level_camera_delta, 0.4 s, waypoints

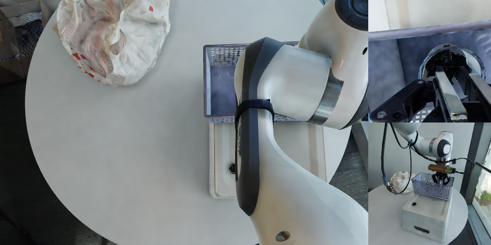R 194 712 210, 0 100 -1, -99 0 12, 26. Camera 933, -7 98 19, 100 7 0

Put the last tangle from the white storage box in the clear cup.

R467410465500500500501
